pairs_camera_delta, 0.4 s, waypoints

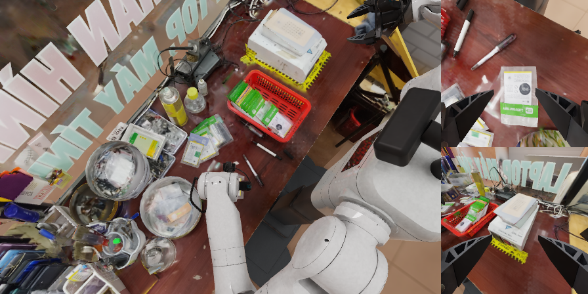R 456 -413 989, -79 6 61, 14 -95 27, 89. L 36 134 1008, 15 11 98, -5 99 -11, 90. Camera 1052, -1 -28 -96

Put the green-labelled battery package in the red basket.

L: position x=-5 y=+7 z=+22 rotation rx=-10.2 ry=-0.7 rz=+0.0
